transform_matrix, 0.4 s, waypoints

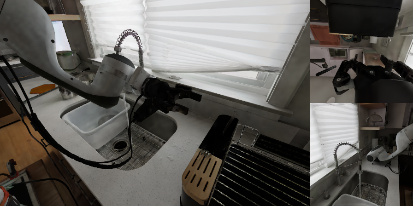R 527 -368 270, 4 -100 -4, 100 4 -2, 83. Camera 207 -498 479, 64 57 -52, 66 -76 -2
matrix: -0.022 0.999 0.036 0.527 0.039 0.037 -0.999 -0.368 -0.999 -0.021 -0.040 0.270; gripper: 0.083

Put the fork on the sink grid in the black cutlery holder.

done
